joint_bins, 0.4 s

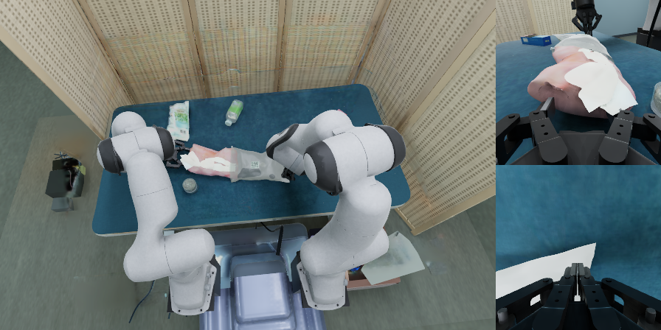R joints 14 11 1 -152 50 160 11, 393 -146 45, 0 27 -96, -100 -2 0, 1. L joints 14 56 18 -95 -62 77 122, 504 293 41, -13 -96 -25, -98 16 -10, 59. Camera -169 15 1194, 47 0 -88, -3 -100 -2

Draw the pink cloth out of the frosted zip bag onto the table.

128 127 128 128 127 128 129 0 131 130 128 133 130 125 127 61
